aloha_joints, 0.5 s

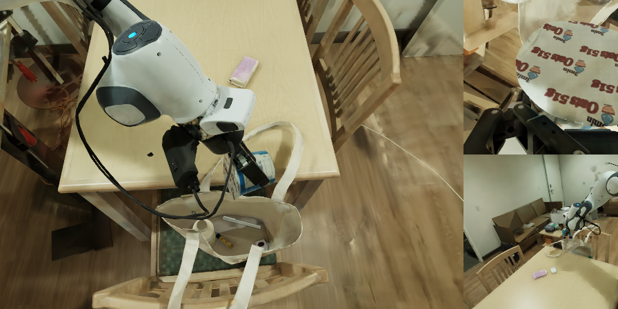R joints -39 58 4 -84 -9 175 -39, 682 -474 182, 45 -30 -84, -12 91 -39, 76. Camera 560 -702 740, 13 44 -89, 96 -27 1
[-0.675, 1.009, 0.065, -1.472, -0.166, 3.048, -0.689, 0.87]

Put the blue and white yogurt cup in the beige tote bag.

[-0.883, 1.308, 0.305, -1.102, -0.007, 2.949, -0.693, 0.41]
